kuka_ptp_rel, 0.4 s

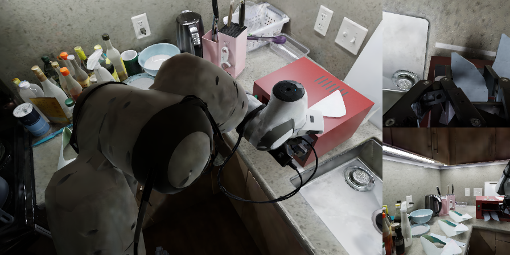R joints -5 23 -32 -125 20 159 1, 482 -397 105, 16 -21 -96, 78 63 -1, 45. Camera -11 -174 862, 60 13 -79, 8 -99 -10

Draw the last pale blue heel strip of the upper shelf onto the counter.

PTP_REL {A1 0.28, A2 -0.39, A3 -0.22, A4 -0.39, A5 -0.24, A6 -0.02, A7 0.21}
GRIP(5.0)
